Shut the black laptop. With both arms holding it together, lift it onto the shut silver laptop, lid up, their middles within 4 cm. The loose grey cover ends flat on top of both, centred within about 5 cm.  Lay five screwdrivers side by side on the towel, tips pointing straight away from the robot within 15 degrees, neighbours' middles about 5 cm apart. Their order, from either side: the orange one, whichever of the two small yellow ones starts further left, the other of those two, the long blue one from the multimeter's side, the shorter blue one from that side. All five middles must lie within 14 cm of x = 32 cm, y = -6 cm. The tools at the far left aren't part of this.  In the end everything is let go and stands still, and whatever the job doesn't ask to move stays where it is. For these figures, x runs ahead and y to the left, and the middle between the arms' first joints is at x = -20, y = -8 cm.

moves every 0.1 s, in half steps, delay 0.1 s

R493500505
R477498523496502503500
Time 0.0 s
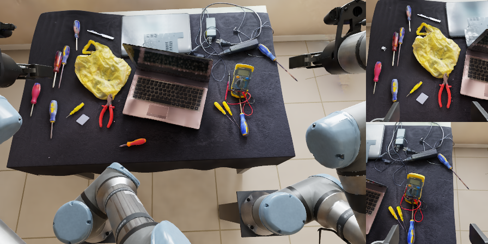C570 R581637340498588547600499506088 L399639335499589546600501502088

R448496550489504505500
R411498584483506508500
R371504615474510511500
R332516641468512512500
R295534661462516512500
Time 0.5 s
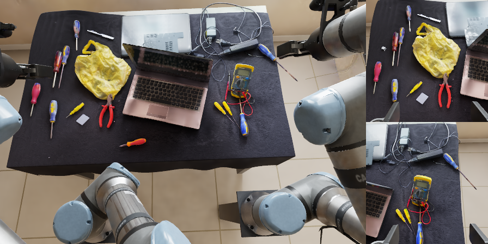C570 R572637349496591541600502503088 L399639335499589546600501502088

R331532629471514509500
R307552634469516506500
R284576633465518504500
R324566606473514503500
R298588609469516502500
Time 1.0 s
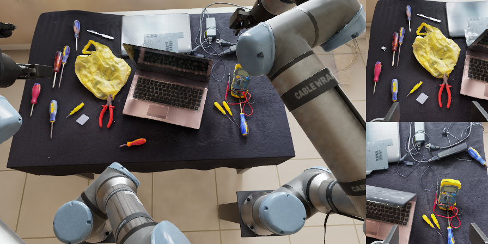C570 R544643370495597526600507495088 L399639335499589546600501502088

R280610602468518500500
R323592579474514499500
R308612574472516497500
R309622564474516495500
R310630556475516493500
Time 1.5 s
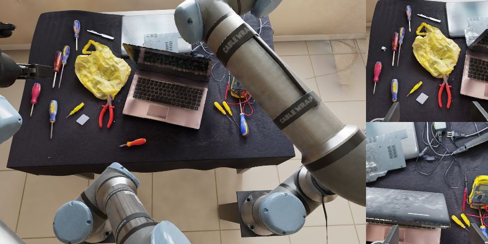C570 R515657384496599511599505486088 L399639335499589546600501502088

R326626543477514493500
R363602530483512494500
R409570519488508497500
R446542510494504497500
R471522505
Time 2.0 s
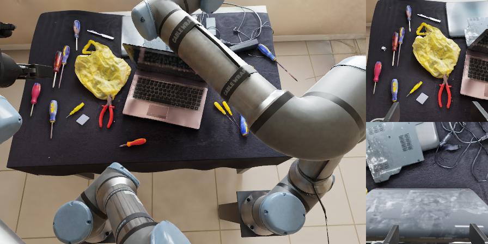C570 R491673391500600501598500478088 L399639335499589546600501502088

R486512502
R492506501
R496504502
hold
hold
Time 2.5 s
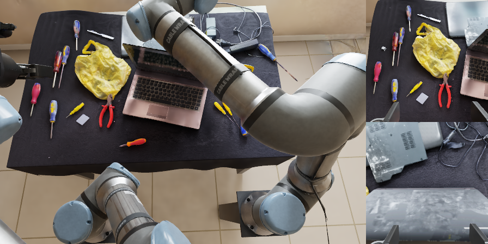C570 R490675391500600500598500478088 L399639335499589546600501502088

hold
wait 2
R500510498500500500460
R500522496500500500460
R501534494500500500460
R501538494
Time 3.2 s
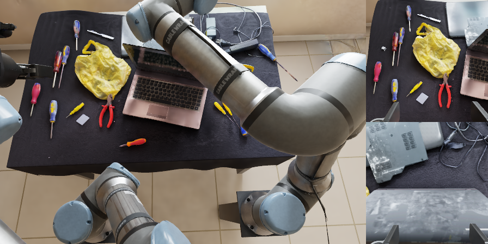C570 R489677391500600500598500478076 L399639335499589546600501502088

R499540488498500500467
R498540484498500500482
R497540477500500500494
R495536477500500500494
R494528469
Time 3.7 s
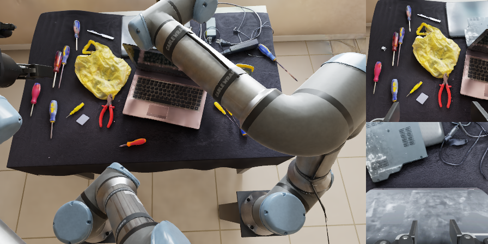C570 R489682390500600500598500478043 L399639335499589546600501502088

R492522463
R493516459
R493512459
R493512459
R491514457
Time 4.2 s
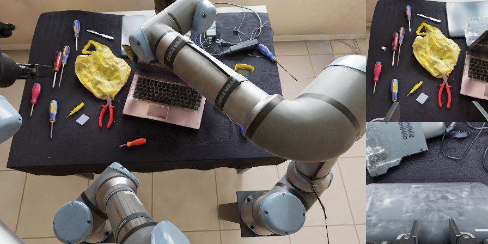C570 R488685385500600500598500478042 L399639335499589546600501502088

R491516455
R491516457
R493518457
R493520457
R491522457
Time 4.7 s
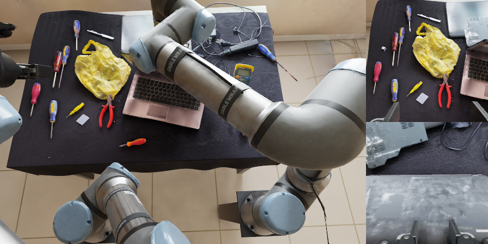C570 R487688379500600500598500478042 L399639335499589546600501502088

R493522459
R493522459
R493524459
R493526459
R492524463
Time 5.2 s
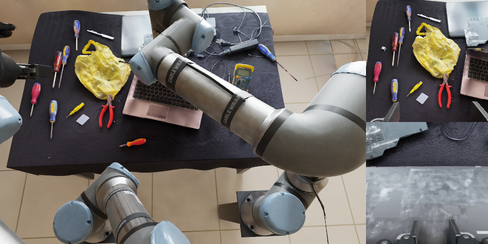C570 R485691372500600500598500478042 L399639335499589546600501502088

R492526463
R492528463
R492530463
R494530465
R494530465
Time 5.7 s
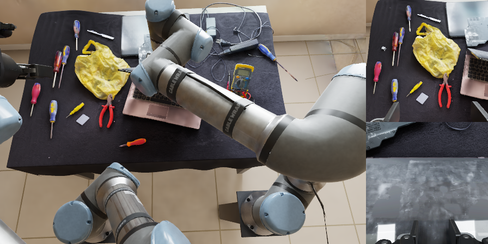C570 R484695367500600500598500478042 L399639335499589546600501502088

R494532465
R494534465
R496532467
R496534469
R496536469
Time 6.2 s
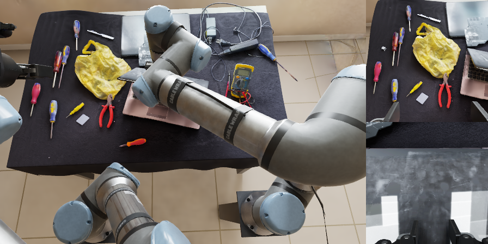C570 R483700363500600500598500478042 L399639335499589546600501502088

R495538471
R495536473
R495538473
R497540475
R497542475
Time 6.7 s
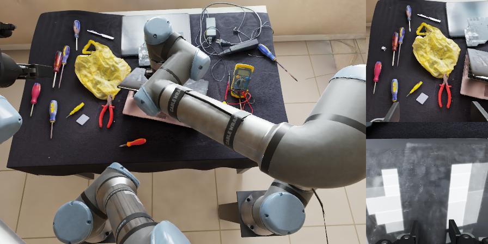C570 R482705359500600500598500478042 L399639335499589546600501502088

R497540477
R497542477
R497544477
R498546480
R498542482
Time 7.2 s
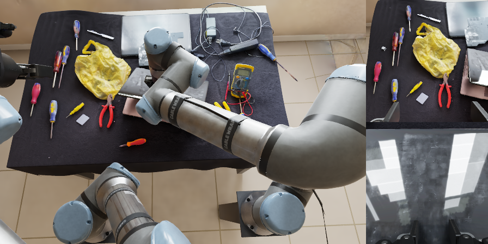C570 R481711356500600500598500478042 L399639335499589546600501502088

R498544484
R500546484
R500548484
R500544486
R499546488
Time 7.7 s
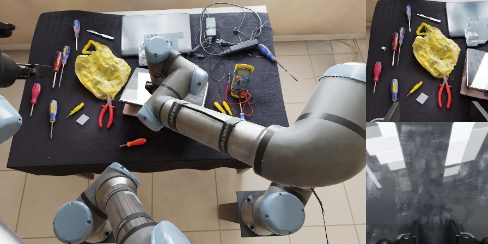C570 R481718353500600500598500478042 L399639335499589546600501502088

R499546490
R499548490
R501546492
R501548494
R501548494
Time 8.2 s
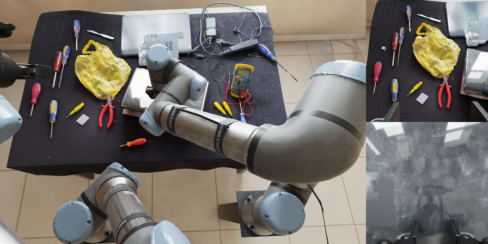C570 R480724352500600500598500478042 L399639335499589546600501502088

R502548496
R502546496
R502534498
R502528498
R502524498
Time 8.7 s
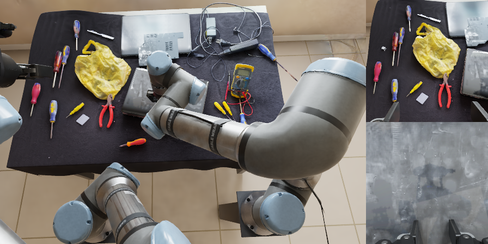C570 R480730352500600500598500478042 L399639335499589546600501502088

R502518498
R502516498
R502512498
R502508498
R502494498498500500514
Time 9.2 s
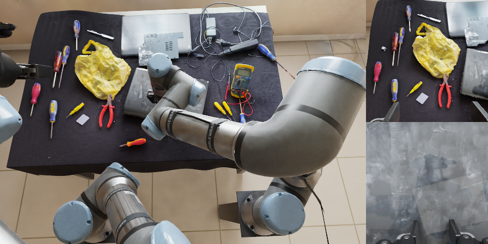C570 R480733352500600500598500478042 L399639335499589546600501502088

R502480498498500500514
R502468498498500500514
R500456500500500500514
R500450500500500502505
R500452500
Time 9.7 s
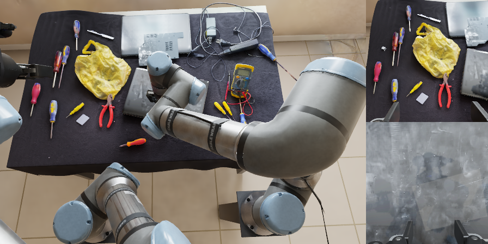C570 R481730352501600500598499478056 L399639335499589546600501502088

R500462500
R500474500
R500484500
R500490500
R500494500
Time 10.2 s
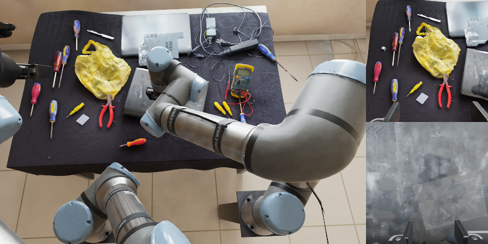C570 R481726352500600500598500478056 L399639335499589546600501502088

hold
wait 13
R500500504
R497498510500496500500
R494496519500492500500
R488494533500484500500
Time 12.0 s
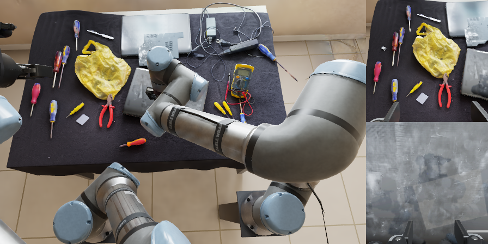C570 R481725352500600500598500479056 L399639335499589546600501502088

R482490546502478500500
R479488560502470500500
R477486574502464500500
R473486587502458500500
R474484600500452500500
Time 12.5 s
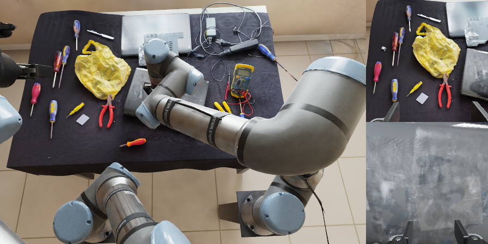C570 R478724359500600500600500491056 L399639335499589546600501502088

R474484612500448500500
R475484622500442500500
R478484630502438500500
R481486637502434500500
R487488643502432500500
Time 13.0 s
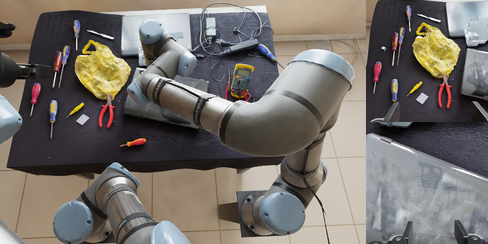C570 R474722375500600500598500518056 L399639335499589546600501502088

R494488648502430500500
R500490651502428500500
R508492654502426498500
R516494655502424498500
R522498654502424498500
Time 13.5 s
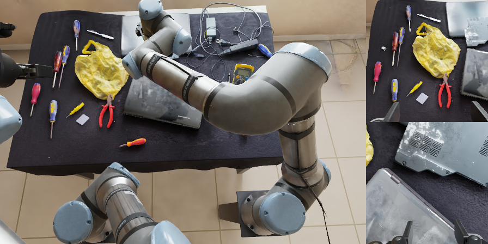C570 R474720400500600501583499556056 L399639335499589546600501502088

R530500651500424498500
R537502647500424498500
R543504642500426498500
R548504637502426500500
R553506629502430500500
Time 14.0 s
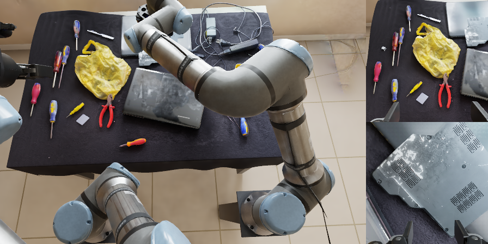C570 R478721420500600501558499581056 L399639335499589546600501502088

R556508622502432500500
R559508614500436498500
R558510604500440498500
R557510594500444498500
R556510583500448498500
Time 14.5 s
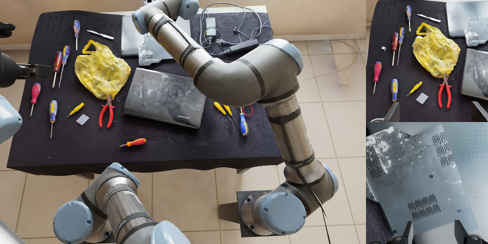C570 R486722437500600502527498596056 L399639335499589546600501502088

R554508573502454498500
R549508562502460500500
R542506551500466500500
R533506540500474500500
R525504529500480500500
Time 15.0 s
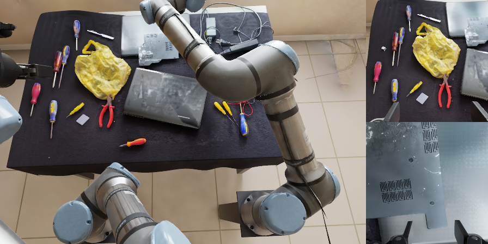C570 R493723448500600502504498600056 L399639335499589546600501502088

R516502518500488500500
R509500511500492500500
R503500506
hold
hold
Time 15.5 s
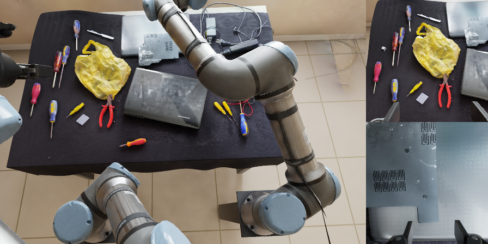C570 R496724451500600502497498600056 L399639335499589546600501502088

hold
hold
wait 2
R502512498
R502524496
R504536497
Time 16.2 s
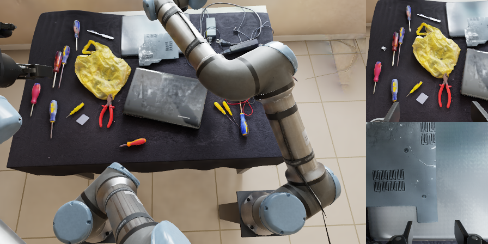C570 R496724451500600502497498600056 L399639335499589546600501502088

R504540497
R504544497
R502546498
R502550498
R500544498
